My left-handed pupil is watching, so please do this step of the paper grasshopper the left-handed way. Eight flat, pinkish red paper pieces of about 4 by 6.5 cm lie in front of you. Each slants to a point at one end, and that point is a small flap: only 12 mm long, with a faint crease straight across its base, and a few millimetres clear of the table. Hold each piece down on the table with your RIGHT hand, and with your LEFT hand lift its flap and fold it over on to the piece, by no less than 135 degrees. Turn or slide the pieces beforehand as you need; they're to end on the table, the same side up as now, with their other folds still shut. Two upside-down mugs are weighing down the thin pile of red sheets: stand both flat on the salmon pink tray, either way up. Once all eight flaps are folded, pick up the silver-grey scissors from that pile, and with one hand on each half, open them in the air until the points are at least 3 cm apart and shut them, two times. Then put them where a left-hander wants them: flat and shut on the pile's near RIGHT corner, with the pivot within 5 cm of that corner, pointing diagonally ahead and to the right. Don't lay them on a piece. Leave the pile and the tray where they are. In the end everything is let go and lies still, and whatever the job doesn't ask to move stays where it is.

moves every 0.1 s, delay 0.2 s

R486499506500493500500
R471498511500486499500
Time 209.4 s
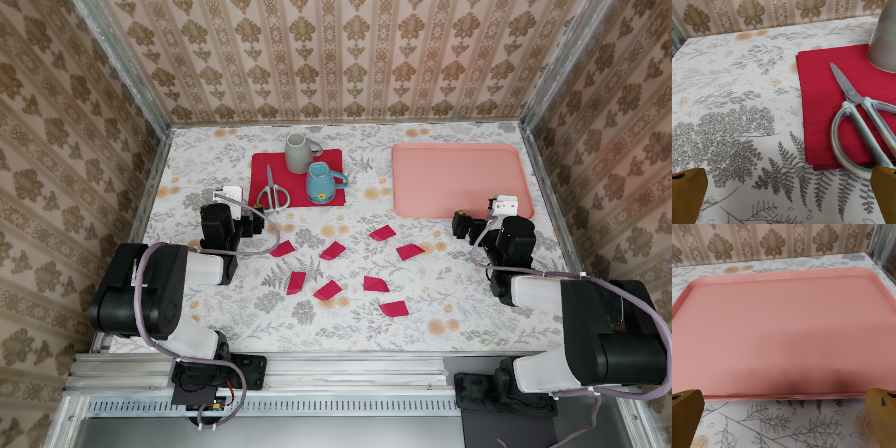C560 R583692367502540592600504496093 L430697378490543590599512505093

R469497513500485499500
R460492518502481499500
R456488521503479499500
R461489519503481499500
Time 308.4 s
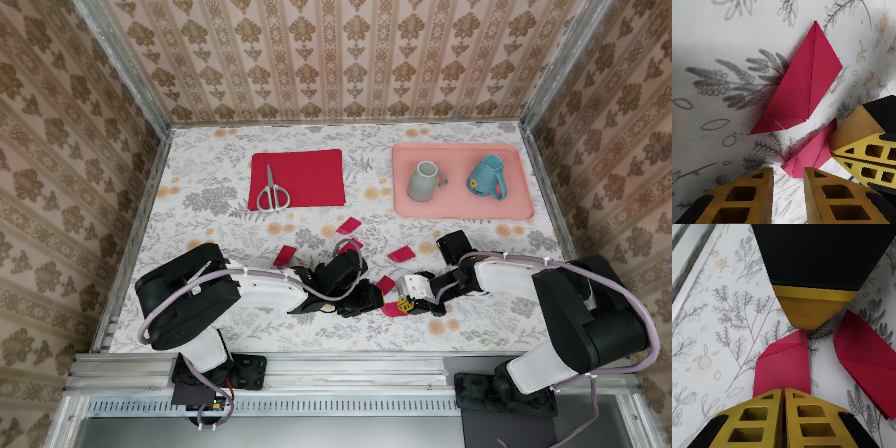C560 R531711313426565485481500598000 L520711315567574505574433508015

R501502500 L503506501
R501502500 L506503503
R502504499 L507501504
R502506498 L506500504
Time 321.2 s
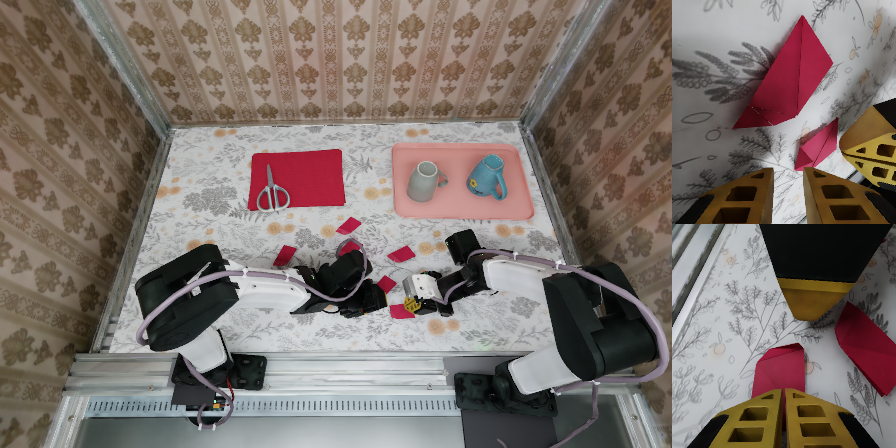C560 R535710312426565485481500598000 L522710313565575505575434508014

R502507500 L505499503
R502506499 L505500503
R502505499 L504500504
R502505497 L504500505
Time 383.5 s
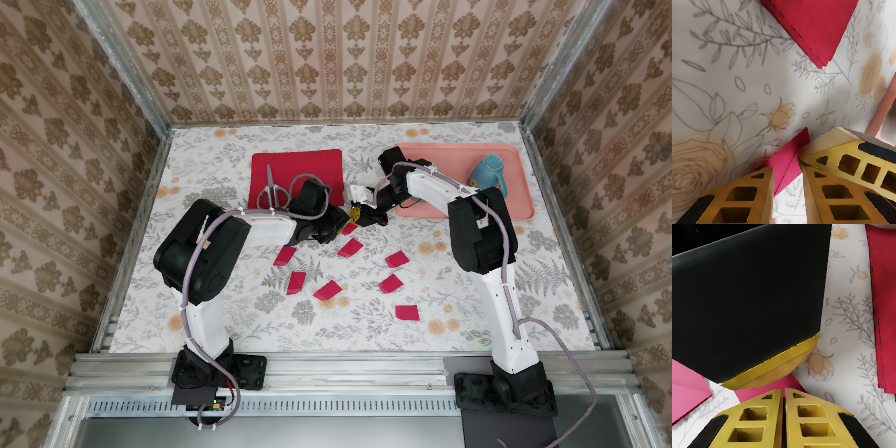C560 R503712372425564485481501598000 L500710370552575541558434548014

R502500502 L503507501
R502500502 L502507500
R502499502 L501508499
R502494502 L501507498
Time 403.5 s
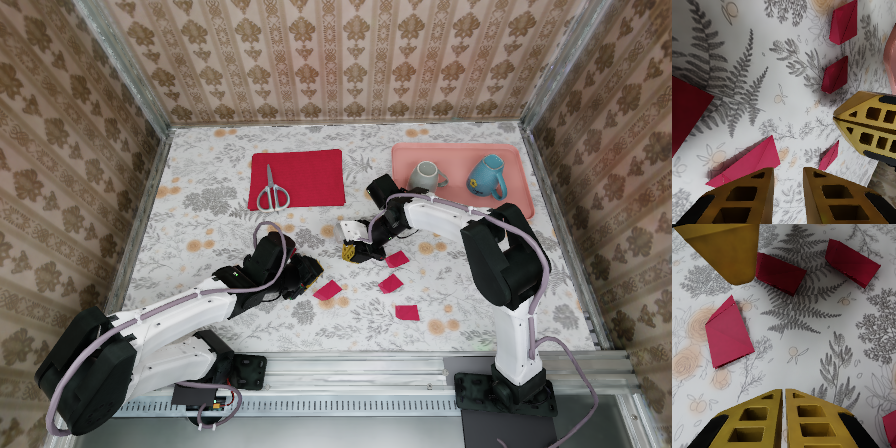C560 R498704340430566474468504595000 L484700329557573538561432541014

R485495478503493502500 L483515483497495504500
R486497475503493501500 L482517483497495504500
R486497476503493501500 L484514486498495503500
R490500487502495501500 L492513494499496503500
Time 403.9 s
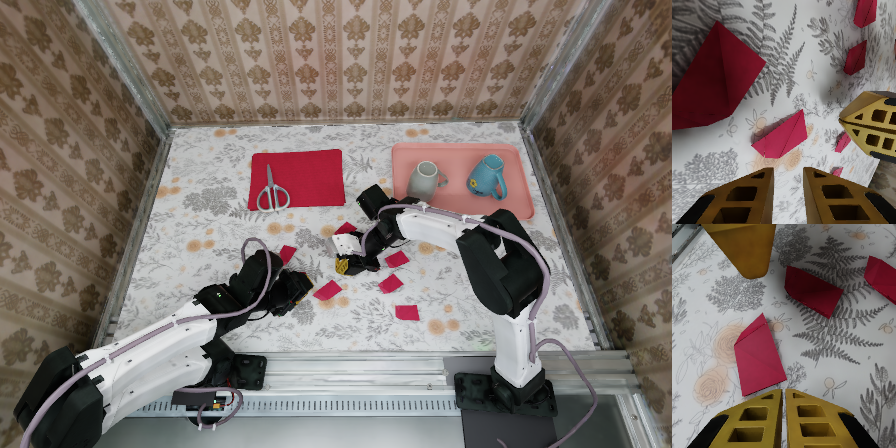C560 R494704332432566469461503592000 L479702321557573538560432542014

R494502495502498501500 L497514500498496503500
R497504499 L502513504499496503500
R498507499 L505510507500496501500
R498505499 L506505508502496500500
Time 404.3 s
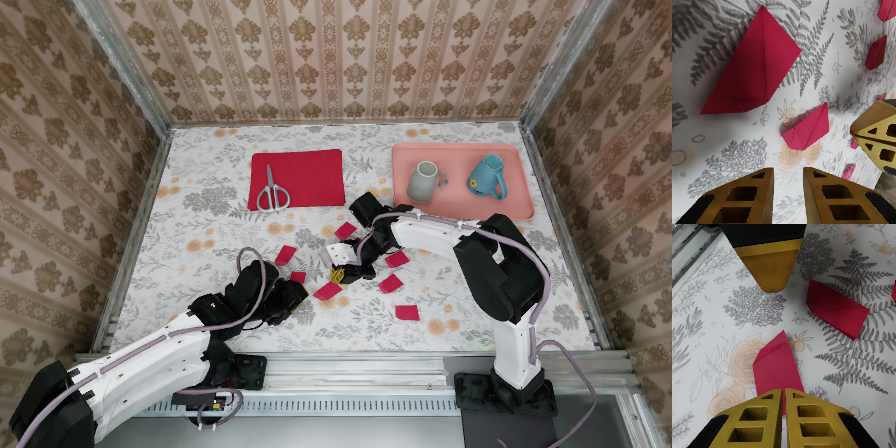C560 R492705327432566467457502590000 L476706318555575537561434543014

R498506499 L508501511503496498500
R498508499 L509501512503497498500
R498511498 L509503512503497499500
R498510498 L507502510503497499500
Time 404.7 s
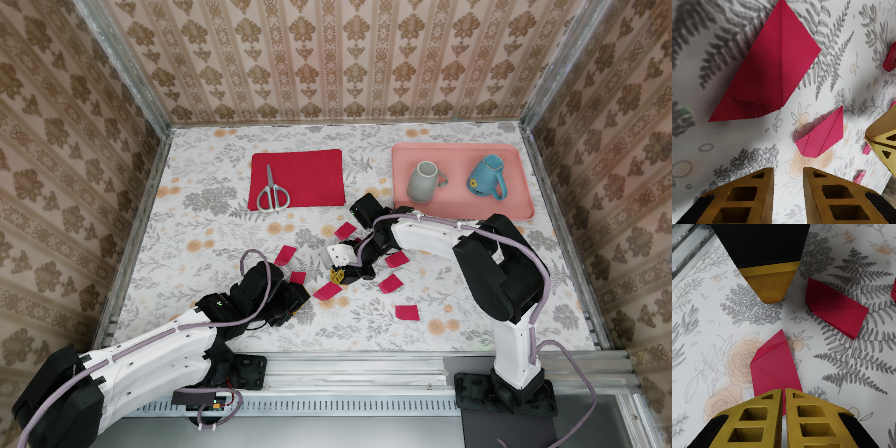C560 R492705327432565468457500590000 L477709318554576536562435544014

R499510497 L506499509503497498500
R499509497 L505497508503497498500
R499509497 L505496507503497498500
R499509497 L504497506503497499500
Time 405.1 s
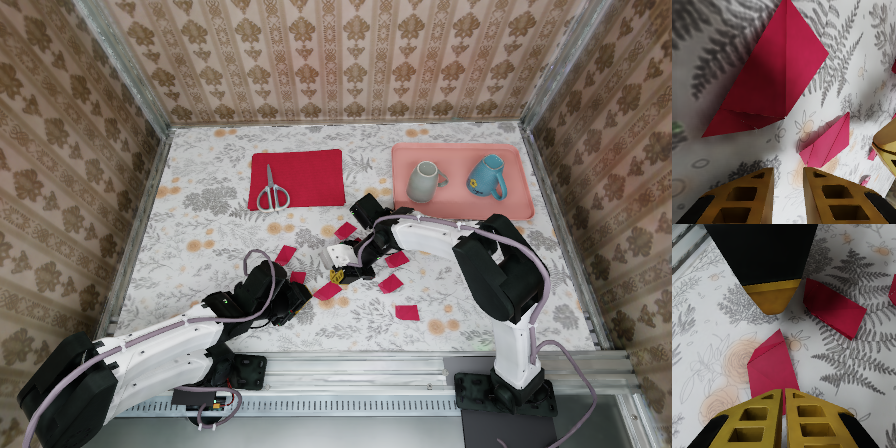C560 R492706328431565468457499590000 L478711319554577535562436545014

R499509497 L503498506502497499500
R500509497 L502499505502497500500
R500509497 L501500504501497500500
R500508497 L501499503
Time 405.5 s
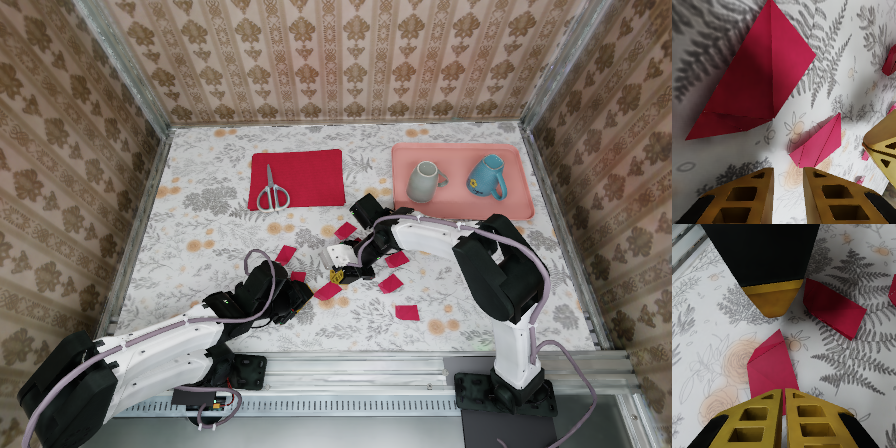C560 R492706328431565468457499590000 L479710320554576537561435544014

R500506498
R500503500
hold
hold
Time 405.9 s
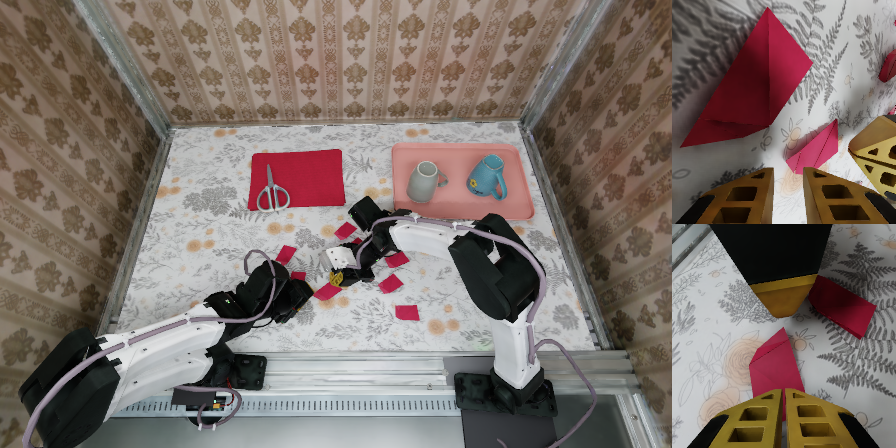C560 R491708327432565467457501590000 L479710321553575539560434545014

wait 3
R498503499 L501503499
R496507498 L502507499
R497509498 L503508499
R498510497 L503508500
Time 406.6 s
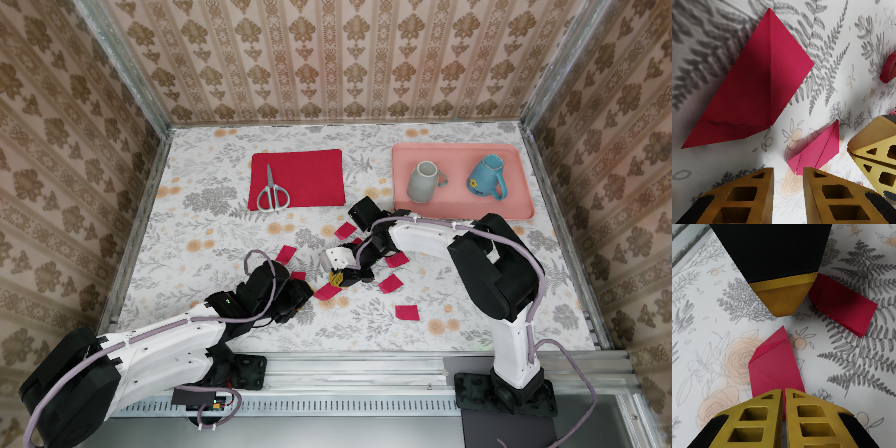C560 R491708327432566467457501590000 L479710321553576539561434545014

R499508499 L502503502
R499505499 L501501502
R500503499
R500502499 L499502500
